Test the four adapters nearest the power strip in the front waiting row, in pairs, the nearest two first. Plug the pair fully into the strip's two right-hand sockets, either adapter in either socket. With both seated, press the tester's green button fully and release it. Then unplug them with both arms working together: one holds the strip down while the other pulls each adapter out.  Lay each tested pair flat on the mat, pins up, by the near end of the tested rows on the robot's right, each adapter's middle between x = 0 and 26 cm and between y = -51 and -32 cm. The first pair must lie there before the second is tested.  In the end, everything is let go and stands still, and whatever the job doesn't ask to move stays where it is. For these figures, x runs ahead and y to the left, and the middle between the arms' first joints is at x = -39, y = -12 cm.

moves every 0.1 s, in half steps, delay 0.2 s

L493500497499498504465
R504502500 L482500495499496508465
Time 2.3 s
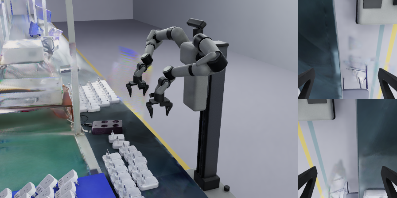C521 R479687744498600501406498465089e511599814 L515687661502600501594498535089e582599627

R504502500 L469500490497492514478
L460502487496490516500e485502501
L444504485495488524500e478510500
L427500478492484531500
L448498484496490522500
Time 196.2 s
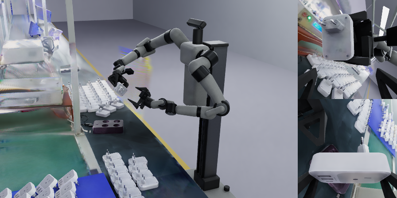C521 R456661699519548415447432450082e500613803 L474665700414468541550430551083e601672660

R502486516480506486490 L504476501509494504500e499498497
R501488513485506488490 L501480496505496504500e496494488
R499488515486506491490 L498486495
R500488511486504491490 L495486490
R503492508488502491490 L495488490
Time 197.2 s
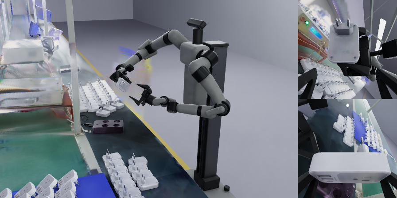C521 R459655703522523405432434469082e503616807 L475661702414463535550427546083e602672662

R497496503
R497496503
R497496503
R497498503
hold
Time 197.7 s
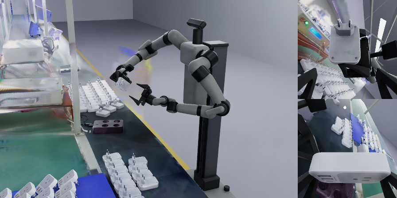C521 R459655703521520404430435471082e503617807 L475661702414463535550427546083e601672661

hold
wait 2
L489496502
L477492504
L460482510
L451474516
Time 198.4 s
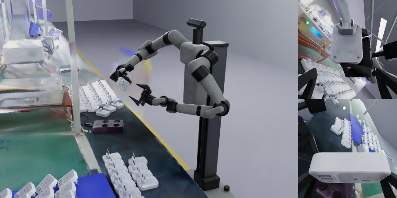C521 R459654703521519404430434471082e503617807 L474661702413464534549427547083e599672661

L452474518
L459478517e454504502
L472486517e464500499
L479488511
L488490504499500502460
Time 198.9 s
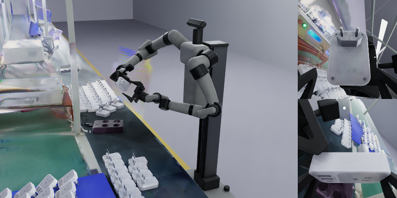C521 R459654703521519404430434471082e503617807 L464657705413464534549426546083e590674663

L495494502499500502460
L499498502499502502460
L499502502498500499460
L499502502498500499460
L500500500500500500460
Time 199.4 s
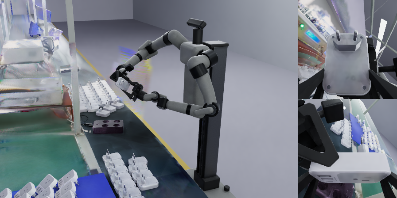C521 R459654703521519404430435472082e503617807 L462656706414463534550427546055e587674663

hold
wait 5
R502500501500500500514
R502500501500500500509
R500502500500500500509
R499504502
